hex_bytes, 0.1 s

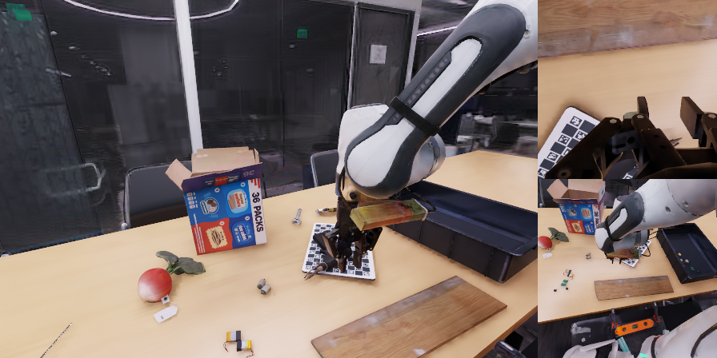R 174 379 497, -1 100 -2, -95 -1 -30, 37. Camera 506, -1 32 95, 100 2 0

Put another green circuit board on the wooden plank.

82D8B78138097F682D94F
